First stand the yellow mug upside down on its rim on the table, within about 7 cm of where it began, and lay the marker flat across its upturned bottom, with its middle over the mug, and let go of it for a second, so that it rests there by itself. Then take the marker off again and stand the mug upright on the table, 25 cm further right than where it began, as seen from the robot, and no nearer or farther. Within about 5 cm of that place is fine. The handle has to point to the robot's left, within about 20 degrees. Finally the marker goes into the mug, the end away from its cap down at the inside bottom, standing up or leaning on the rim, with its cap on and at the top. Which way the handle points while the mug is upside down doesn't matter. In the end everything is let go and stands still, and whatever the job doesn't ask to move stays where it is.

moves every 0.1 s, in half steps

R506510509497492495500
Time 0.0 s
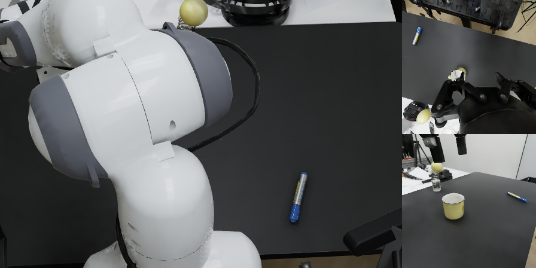C552 R444749456511599488405507470089e482632364

R513518520493484489500
R530540546484464475500
R541560568475446463500
R549580593465430449500
R551596609457418440500
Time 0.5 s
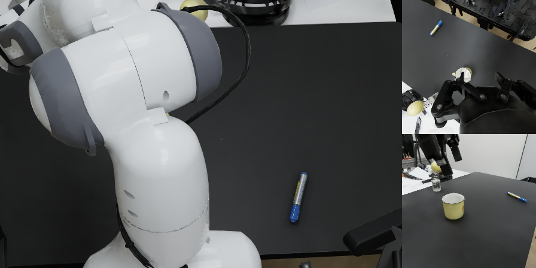C552 R452756464534593485420520443089e478637379

R538596608450412438500
R522592602444412437500
R504574585442414436500
R489560575440416436500
R483550559448428445500
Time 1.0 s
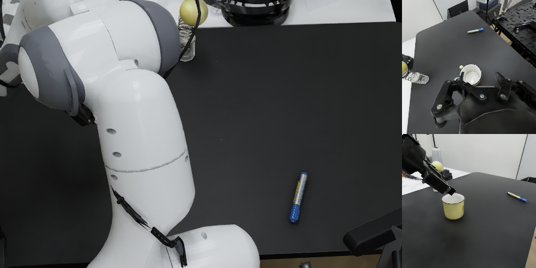C552 R456773478574566490474515405089e466657406

R481546550456440453500
R490536537469460466500
R499524529480476478500
R504506524489488486500
R507492521494494491500
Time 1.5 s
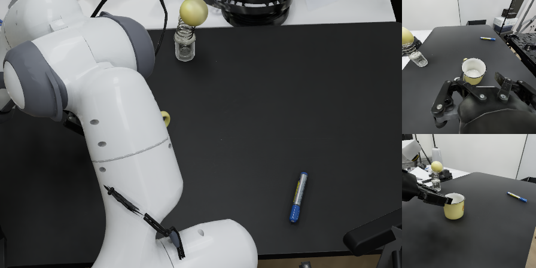C552 R454782482585553497497501400089e457669413

R506484517498496492500
R505482513499496494500
R504486509499496494500
R504486507499496494500
R503488505501498494500
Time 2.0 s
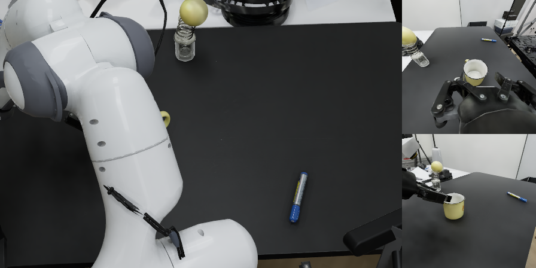C552 R454781483586552498498500400089e457670414

R503492503
hold
hold
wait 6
R498510500499500496500
R498520500500500490500
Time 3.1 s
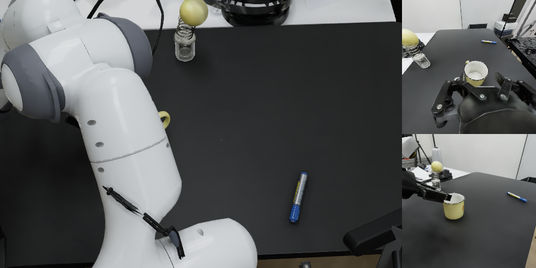C552 R455780484587549499498500400089e455672414

R499542502499500478500
R497564505500500465500
R497580507500500459500
R497588507502500458500
R502574508503502469500
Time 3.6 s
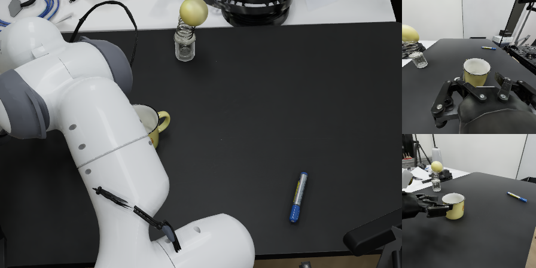C552 R456790483596529499500498400089e447687417

R508556508505504478500
R515532511505504488500
R519514510505504497500
R524506507504504499500
R530504503
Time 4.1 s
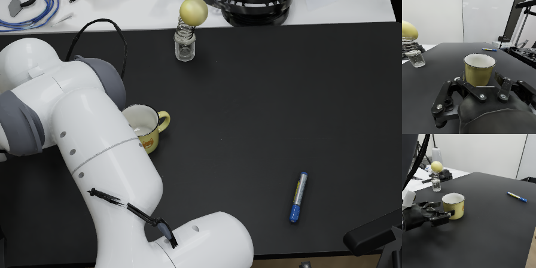C552 R459796485598521499499498400089e444698418

R535508500
R538510497
R534512494
R527514494
R517512494503498505500
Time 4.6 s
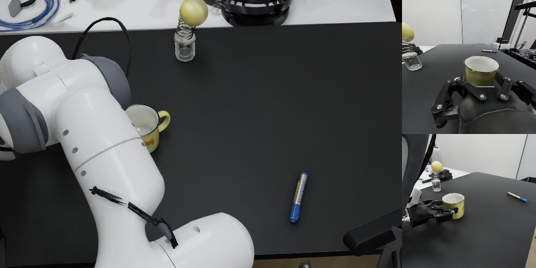C552 R464796485598519497498498400089e445698419

R511512495504498507500
R509510496506498507500
R509510496504498507500
R509508496504498507500
R507508496504498507500
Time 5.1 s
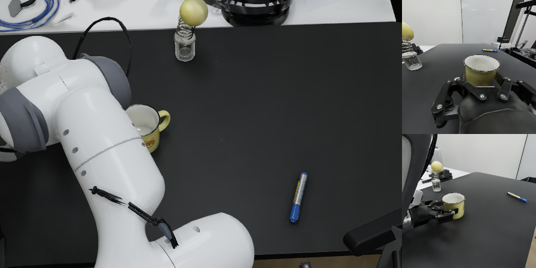C552 R464797485598520498498499400089e446697419

R509504496503500505460
R507500494501500504460
R505500495500500502460
R501500496500500502460
R499500496500500500460
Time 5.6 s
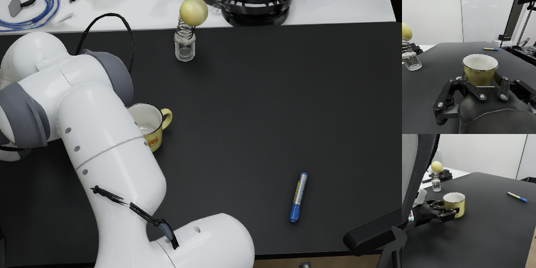C552 R465797485597523499499500400082e447695419

R497500497500500500460
R497500497
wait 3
R498492499
R498484499499502504490
R498466499499502513490
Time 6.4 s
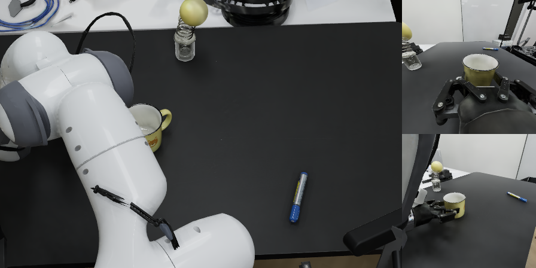C552 R465797484597524499499500400082e448693419

R500448500501502520490
R502432500501502537490
R503420497502502551490
R504418491500504568490
R507418486501504580490
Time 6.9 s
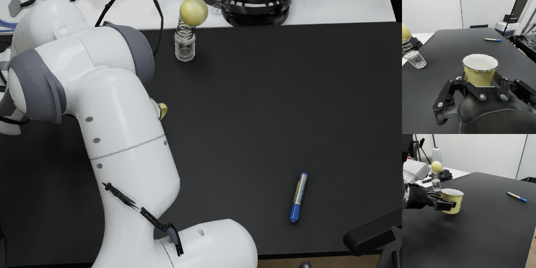C552 R462790487586551499498502400082e458675416

R508422482498502587490
R509426479498500587490
R509430479500500586490
R506434480500498588490
R500442484502498588490
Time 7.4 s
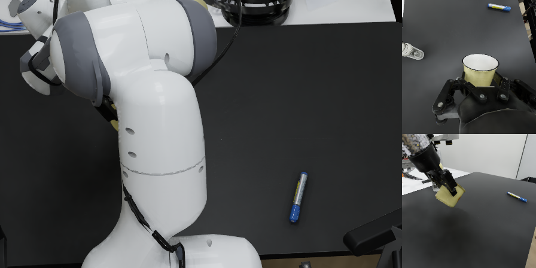C552 R461780486544590497495500400082e480650403

R498446490504498587490
R495456495506498587490
R492466502509498588490
R492474508511498588490
R492478516515498587490
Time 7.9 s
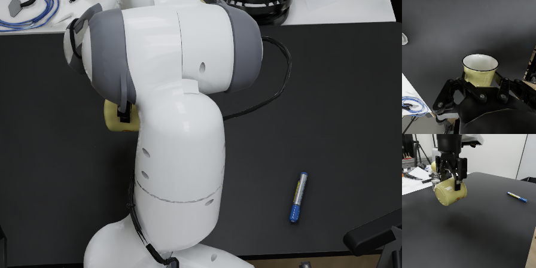C552 R459777482486599497493496400082e493642392

R491482523516500587490
R488482528517500588490
R486486534517500588490
R480488538516500593490
R477496542514500595490
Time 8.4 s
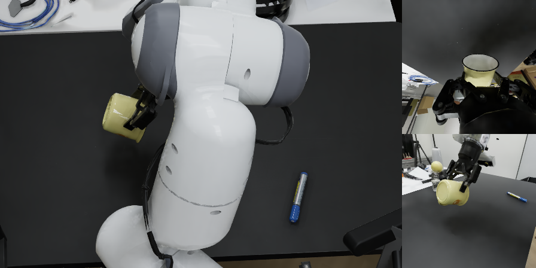C552 R459777478439579501493496400081e509645393

R477500551514500595490
R479514558516502585490
R482526564516502574490
R485536565515504554490
R488542562513504538490
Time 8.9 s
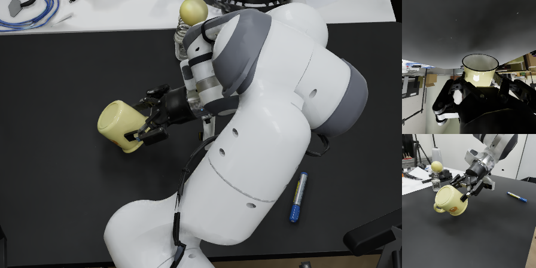C552 R457785478413549503494496400081e530661401

R493532557512504526490
R496520552510502518490
R501506547511500512490
R504498544510500508490
R505492540510500506490
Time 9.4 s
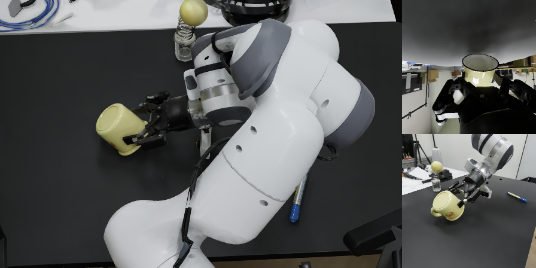C552 R456790480410543505493496400081e535670405

R507492537509500504490
R506492535509500504490
R508492533509500504490
R505492530507500504490
R503494522503500505490
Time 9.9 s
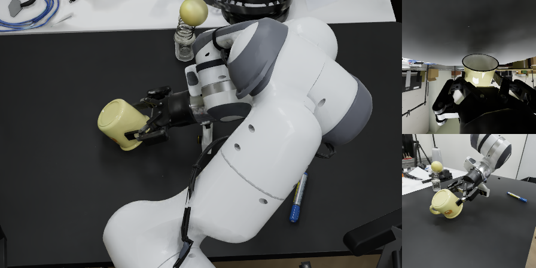C552 R457789484410543506493499400081e535670406

R501496514
R499500506
hold
hold
hold
